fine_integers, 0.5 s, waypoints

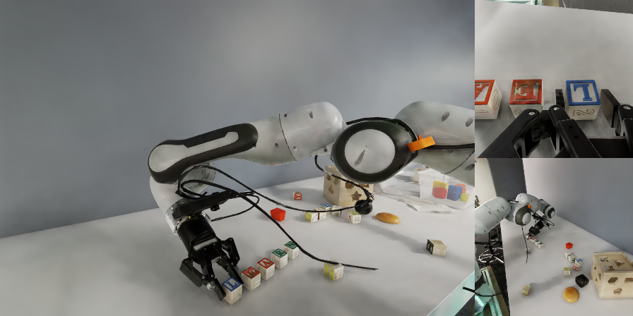R 459 320 19, -86 -1 -52, -1 100 -1, 42. Camera 142 590 372, 73 -66 -19, -67 -74 1
45856,32048,1945,23,-21127,122,4220

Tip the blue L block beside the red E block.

46205,32095,7098,78,-21369,40,4237
